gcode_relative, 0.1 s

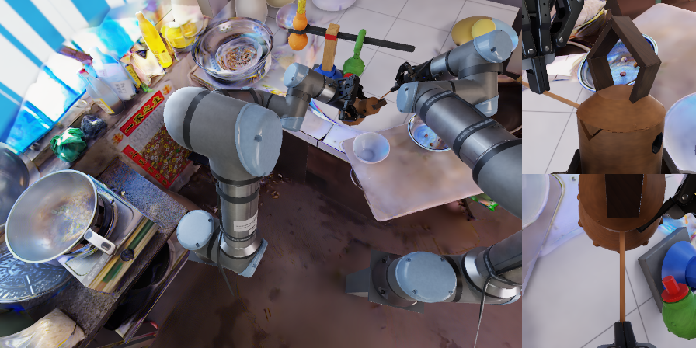R 601 -231 217, 31 44 -84, 55 64 54, 4. L 531 -140 185, 18 -78 -60, -93 6 -36, 58. Camera -108 3 973, 38 19 -91, 21 -97 -11

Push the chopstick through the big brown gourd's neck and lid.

T1 G91 G1 X-0.8 Y0.6 Z0.1 A0.0 B0.0 C0.0 S0.0
T2 G91 G1 X0.0 Y0.0 Z0.0 A0.0 B0.0 C0.0 S17.9
